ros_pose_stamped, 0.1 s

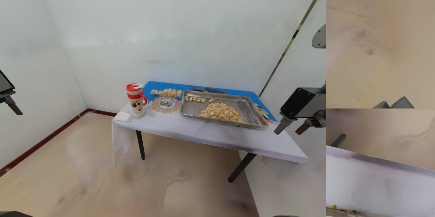R 410 -462 252, 1 2 -100, -1 100 2, 74. L 415 539 304, -2 -1 -100, -100 0 2, 74. Base. Head 0 36. Camera 129 1 556, 81 0 -59, 0 -100 0
right_pose: {position: {x: 0.4098, y: -0.4622, z: 0.2523}, orientation: {x: -0.004, y: 1.000, z: 0.011, w: 0.007}}
right_gripper: {position: 0.0740}
left_pose: {position: {x: 0.4153, y: 0.5389, z: 0.3038}, orientation: {x: 0.708, y: -0.706, z: -0.002, w: 0.012}}
left_gripper: {position: 0.0740}
base: {forward: 0.0000, left: 0.0000, turn_left: 0.000}
head: {pan: 0.000, tilt: 0.620}

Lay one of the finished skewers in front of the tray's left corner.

right_pose: {position: {x: 0.4097, y: -0.4622, z: 0.2524}, orientation: {x: -0.004, y: 1.000, z: 0.011, w: 0.007}}
base: {forward: 0.0068, left: 0.0075, turn_left: 0.012}
